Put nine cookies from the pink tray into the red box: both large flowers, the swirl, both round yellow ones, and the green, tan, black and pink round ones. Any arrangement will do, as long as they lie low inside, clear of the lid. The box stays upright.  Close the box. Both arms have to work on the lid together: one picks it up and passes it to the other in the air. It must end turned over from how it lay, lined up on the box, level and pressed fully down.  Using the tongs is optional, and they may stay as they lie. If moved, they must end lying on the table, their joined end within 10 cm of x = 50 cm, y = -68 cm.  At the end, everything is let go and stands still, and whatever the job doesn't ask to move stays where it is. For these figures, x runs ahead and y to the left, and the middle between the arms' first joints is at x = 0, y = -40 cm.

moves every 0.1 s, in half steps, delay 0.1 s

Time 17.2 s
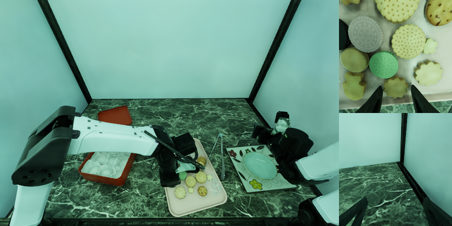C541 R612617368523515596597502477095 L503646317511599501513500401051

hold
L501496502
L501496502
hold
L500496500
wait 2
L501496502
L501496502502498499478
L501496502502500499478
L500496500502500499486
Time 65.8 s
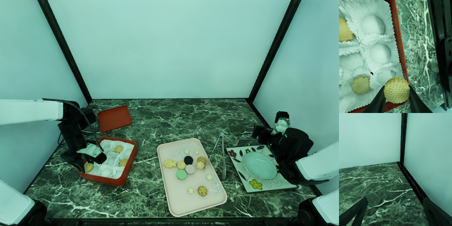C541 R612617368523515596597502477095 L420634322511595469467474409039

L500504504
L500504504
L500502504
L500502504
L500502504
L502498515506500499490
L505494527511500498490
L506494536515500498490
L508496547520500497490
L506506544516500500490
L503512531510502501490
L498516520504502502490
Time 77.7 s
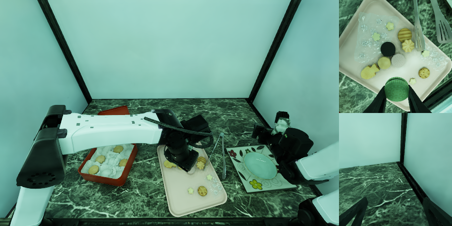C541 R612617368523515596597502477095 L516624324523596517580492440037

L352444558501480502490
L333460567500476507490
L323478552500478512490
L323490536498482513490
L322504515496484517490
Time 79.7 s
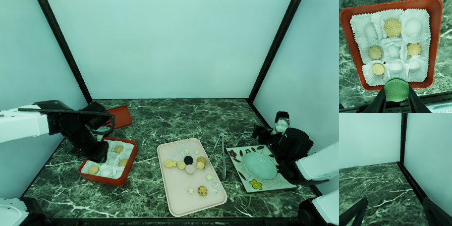C541 R612617368523515596597502477095 L436623325501599512597502477037

L492508502
L494504501
L498500501
hold
hold
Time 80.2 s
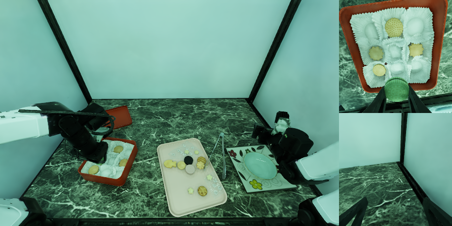C541 R612617368523515596597502477095 L435624326501599512597502476037

hold
hold
L502528499
L502550499499498498490
L503564501
L508558505
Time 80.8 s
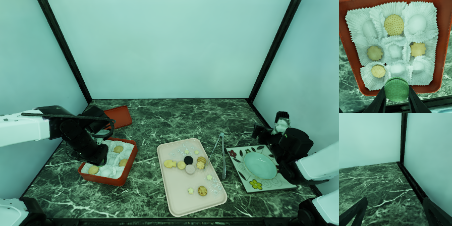C541 R612617368523515596597502477095 L434629324501599511597502476037

L511546514501498494490
L511538510
L507532503
L505528497
L505524492
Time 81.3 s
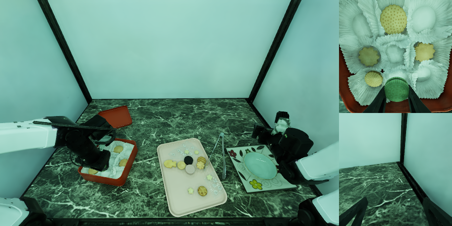C541 R612617368523515596597502477095 L434636325501599512597501476037

L506520494
L506520491
L505520492
L506516494
L507508496
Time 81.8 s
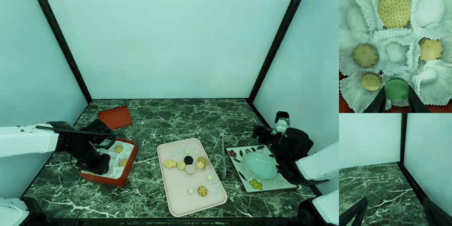C541 R612617368523515596597502477095 L433640323501599512597501476037

L509504499
L508502498
L508504498
L507504496
L507504496
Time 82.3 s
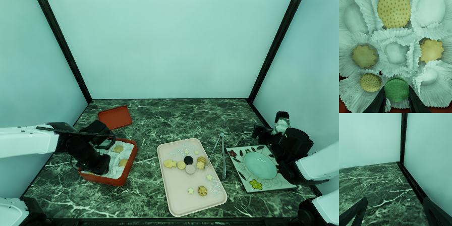C541 R612617368523515596597502477095 L433640323502599513597501477037

L505504497
L501504497
hold
hold
hold
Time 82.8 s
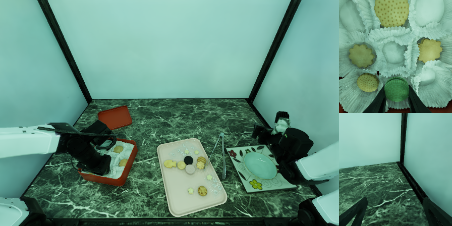C541 R612617368523515596597502477095 L434641323502599512597500477037

hold
L500500500498500501514
L500500500498500501509
L500500500500500500507
hold
L501496502
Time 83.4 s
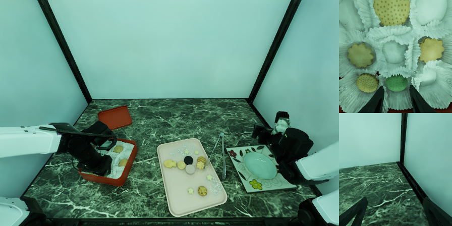C541 R612617368523515596597502477095 L434641323502599511597501477046

L501496502
L501496502
L502486503
L502476503
L504452507
L505428509
L515400517
L520386514501502502500
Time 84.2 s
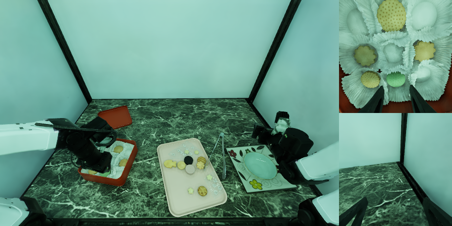C541 R612617368523515596597502477095 L435635324503599512597500477046

L546390526501504502500
L570402534500508504500
L597430544499508506500
L611450551499508506500
L625466550500508504500
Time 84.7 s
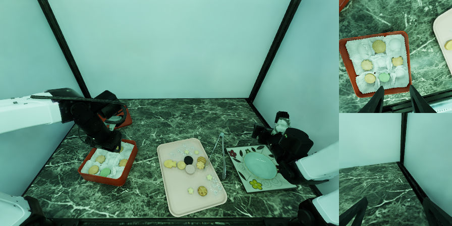C541 R612617368523515596597502477095 L451616334507598516596497472046

L634474550505508504500
L643488542508506502500
L647500534508506502500
L650516523508506502500
L651526517509506499500
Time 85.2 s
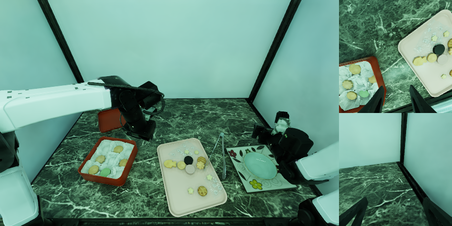C541 R612617368523515596597502477095 L481613342511598518593496464046

L648542503509506499500
L645552491507506500500
L631562483507504503500
L618570479507504503500
L579576480504500507500
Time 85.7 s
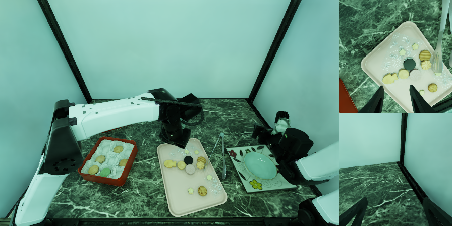C541 R612617368523515596597502476095 L513623341515597520590495456046

L547576485502500511500
L517560497503496512500
L501544506503496512500
L494524509504496510500
L495508508504498507500
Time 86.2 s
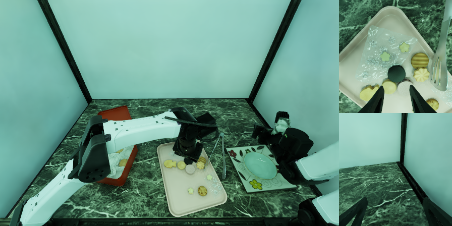C541 R612617368523515596597502477095 L521637337510598518590499455046

L495500508505498504500
L495498508507498503500
L495500508505498504500
L495500508505498504500
L496500505
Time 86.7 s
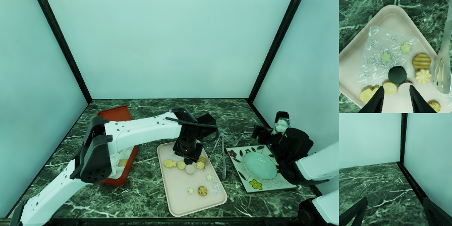C541 R612617368523515596597502476095 L521637337509598519590500456046

L498502504
hold
hold
hold
hold
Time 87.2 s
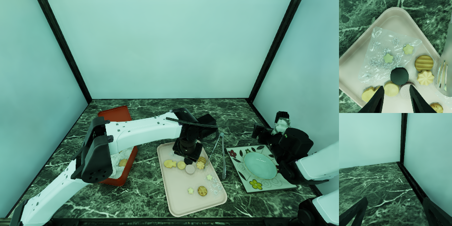C541 R612617368523515596597502476095 L520637338508598520590502457046

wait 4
L506512499
L511524498499502498500
L513532499
L516532500
L514528501500500496500
L512526500
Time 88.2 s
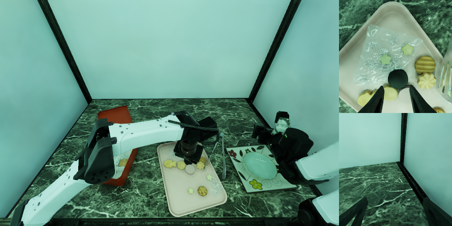C541 R612617368523515596597502476095 L521641338507598520590503456046

L509524499
L504528500
L503528498
L504520500
L504514500
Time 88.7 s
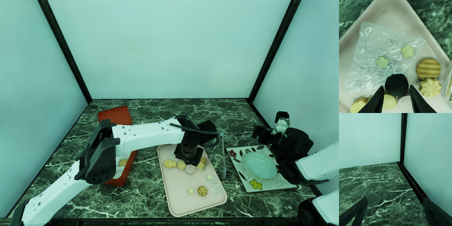C541 R612617368523515596597502476095 L522644338507598520590502456046

L504510500
L503508498
L502506499
L501508497
L501506497
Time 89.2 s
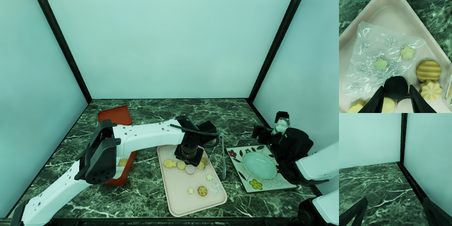C541 R612617368523515596597502476095 L522645338508598521590502456046

hold
L504494500
L503494498
L502494499
L500494500
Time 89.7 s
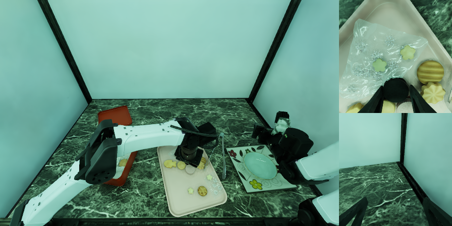C541 R612617368523515596597502476095 L522647338508598520590501456046

L499496498
L500494500
L500496500
L500496500
L500496500500500500480
L500494500500500500480
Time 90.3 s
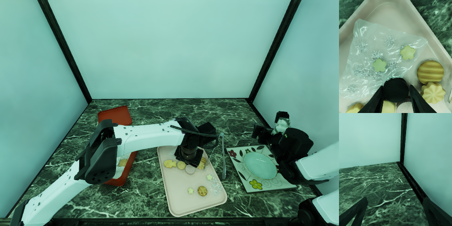C541 R612617368523515596597502476095 L522647338509598520590501456043

L498496501500500500487
L500496500500502500490
L498496501500500500490
L498496501500500500490
L504468502503500493490
L508440505505500490490
L511400507509500480490
L517362508512500474490
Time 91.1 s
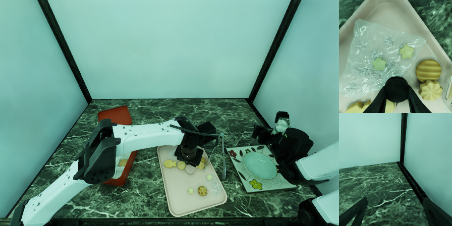C541 R612617368523515596597502476095 L523645338510597520590500456037

L502352515514504473490
L489358521514508477490
L443388542514522489490
L408414561516534500490
L361446580518546510490
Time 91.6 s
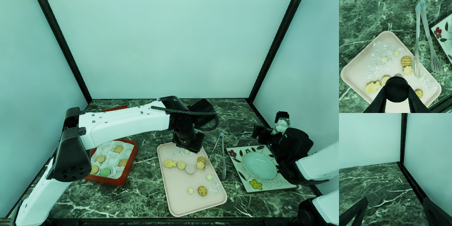C541 R612617368523515596597502476095 L521620339524594526587491451037

L344456591522554512490
L339474575524564513490
L344484556526572515490
L347504533524578516490
L348512520524580516490
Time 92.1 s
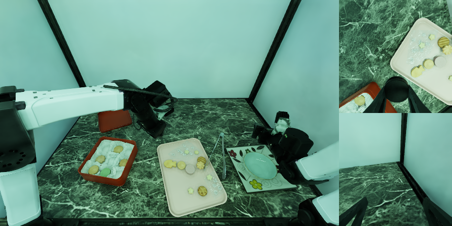C541 R612617368523515596597502476095 L486615351520595525572503430037

L361524507522576512490
L374528497521572511490
L408526495520564506490
L432526492519556505490
L465522500517542501490
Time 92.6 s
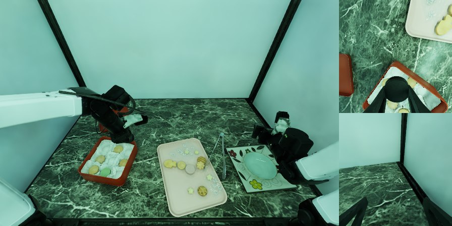C541 R612617368523515596597502476095 L456620348520595523542513410037

L485520507513532499490
L501512513510520496490
L506506517507512496490
L505502516505508497490
L506502513504506495490
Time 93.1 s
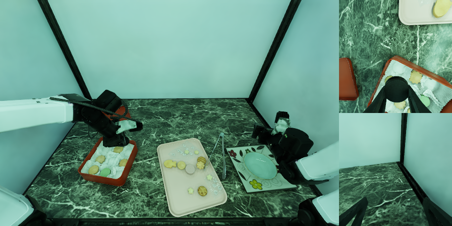C541 R612617368523515596597502476095 L452623347522594525528518406037

L503502512502504496490
L503504512
L502504511
L503504505
L504506502
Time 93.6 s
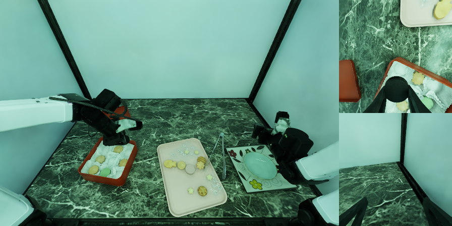C541 R612617368523515596597502476095 L453623349524593526527519406037

L502508499
L499508498
L499508498
L499508498
L499506498
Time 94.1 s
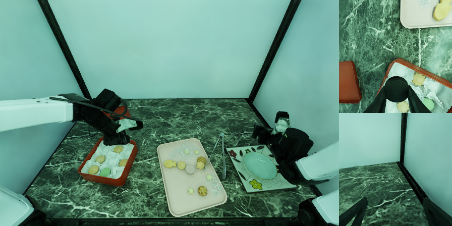C541 R612617368523515596597502476095 L453623349525593526527519406037

hold
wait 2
L499514498
L499528498
L500548500
L500560504
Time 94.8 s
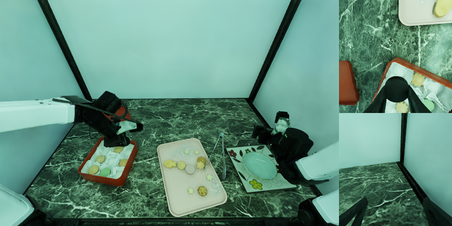C541 R612617368523515596597502476095 L452626348524594524527518405037

L504562510
L506558513506500499490
L508540516508500498490
L509528518510500496490
L508510516510498496490
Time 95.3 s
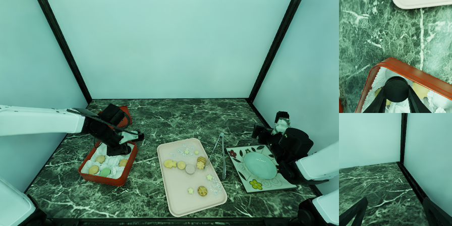C541 R612617368523515596597502476095 L452639347523595522526516405037

L507502515508500498490
L505498511506500499490
L504496510
L501498506
L500498504
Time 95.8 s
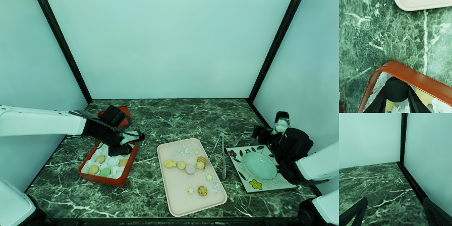C541 R612617368523515596597502476095 L453640348524594525527518405037

L500498504
hold
hold
hold
L499500503500500500514
L498500501500500500509
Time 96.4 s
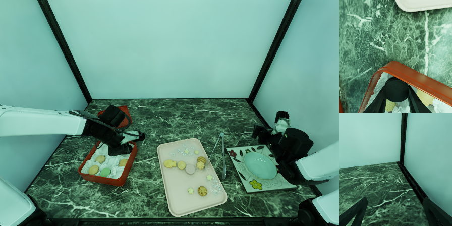C541 R612617368523515596597502476095 L453640348524594525527519405037

L500500500500500500507
hold
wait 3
L501486502
L502474503
L503446505
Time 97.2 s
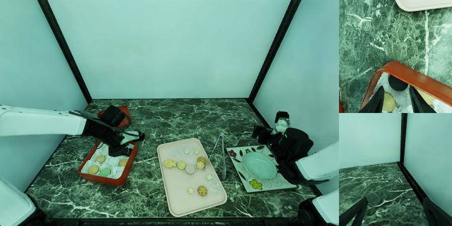C541 R612617368523515596597502476095 L453640348524594525527519405046

L504416507
L529390508500502500500
L550378502497506499500
L594396492491512501500
L625426478483516503500
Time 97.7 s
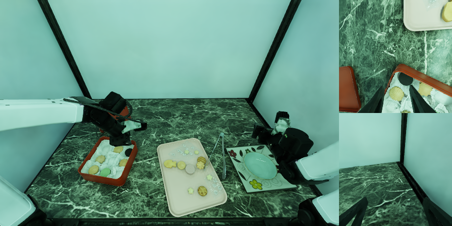C541 R612617368523515596597502476095 L458624353526593528525521405046

L648476459476516510500
L653506444472514515500
L651522429473512517500
L648524424476512515500
L631538415479510515500
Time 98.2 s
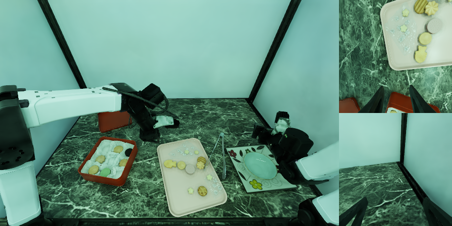C541 R612617368523515596597502476095 L491620349527595515508514401046

L618550409478508518500
L579566419480504521500
L552572431481500523500
L512564455485496521500
L493548474488494519500
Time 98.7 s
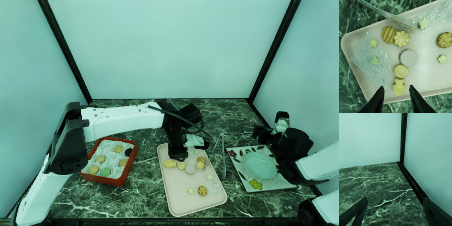C541 R612617368523515596597502476095 L513633335519598504498504400046

L488520488493494511500
L490500492495494508500
L494490494498494504500
L495490496498494504500
L494492494498496504500
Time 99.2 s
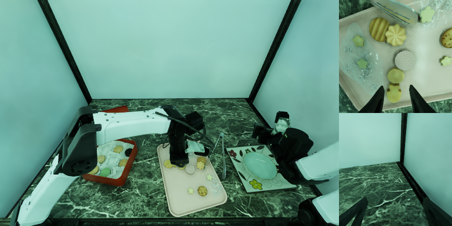C541 R612617368523515596597502476095 L513638333513599501498501400046

L492492495498496504500
L494494494
L495498496
hold
hold
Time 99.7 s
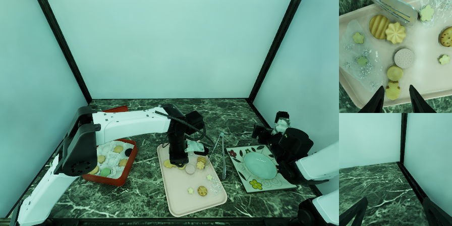C541 R612617368523515596597502476095 L512637332512599500500500400046

hold
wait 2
L505516504
L508526505
L510534505
L513532506
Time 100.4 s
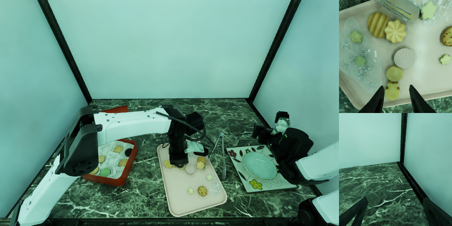C541 R612617368523515596597502476095 L512639332510599499501499400046

L513526506
L511522507
L509522504
L506526501
L503530501
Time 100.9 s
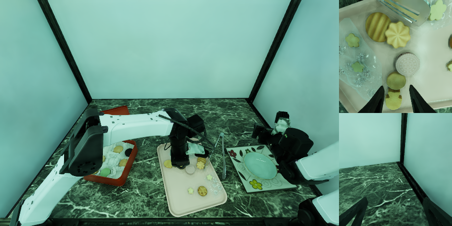C541 R612617368523515596597502476095 L513642333511599500501500400046

L500530500
L500524500
L499518498
L499514498
L499514498
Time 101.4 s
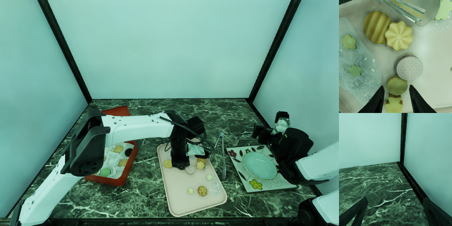C541 R612617368523515596597502476095 L513644333512599500501500400046

L499512498
L499510498
L499506498
hold
hold
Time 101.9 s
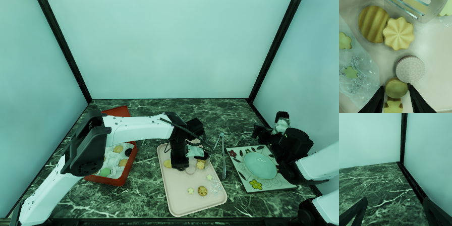C541 R612617368523515596597502476095 L513646333511599500501500400046

hold
hold
hold
hold
L500498500501500502478
L500498500501500502478
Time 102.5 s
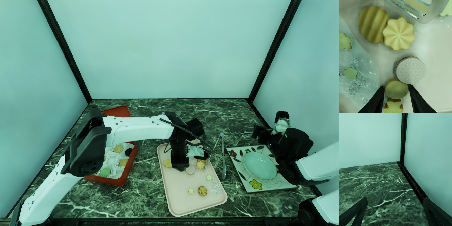C541 R612617368523515596597502476095 L513646333512599500501500400042

L500498500501500502485
L500498500500500500490
L501498497500500500491
L501498497500500500491
L506470501503500493490
L509442504505500490490
L513398506511500479490
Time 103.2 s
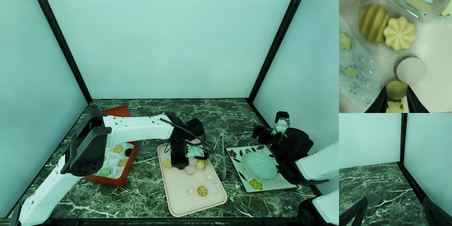C541 R612617368523515596597502476095 L513646333511599500501500400034

L520354509516500472490
L503326524520500467490
L481324538521502466490
L432358565520502476490
L386398589519504489490
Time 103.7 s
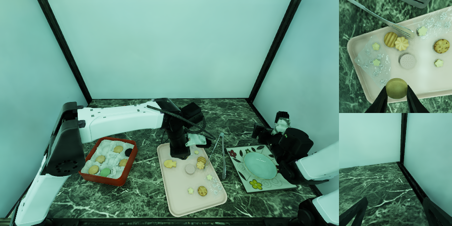C541 R612617368523515596597502476095 L514626335524597508501508400034

L351438605517506497490
L338458606516508500490
L333470583515512502490
L338472569515516502490
L338476550515518502490
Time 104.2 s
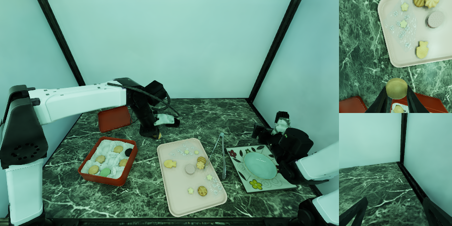C541 R612617368523515596597502476095 L483618353521597514503513401034

L335484540514520501490
L331494523513520502490
L331498512511520503490
L345504496511522503490
L357508484511522503490
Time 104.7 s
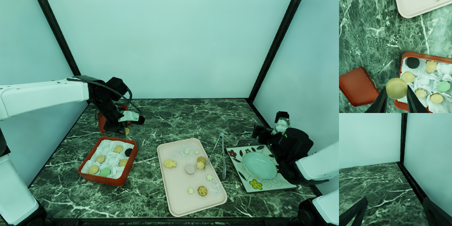C541 R612617368523515596597502476095 L447619358515598515500516401034

L386512478510522501490
L408512476511520498490
L445510487510518496490
L469512491509514495490
L493504500507512493490
